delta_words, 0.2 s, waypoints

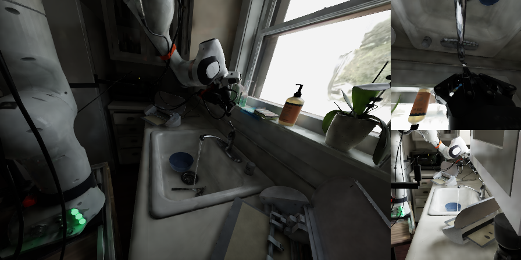R 199 182 637, 48 84 25, -45 0 89, 4. Camera 441, 5 42 91, 99 -11 0

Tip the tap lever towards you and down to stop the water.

R right 43 down 29 away 30 tipnear 1 tipleft 1 open 2
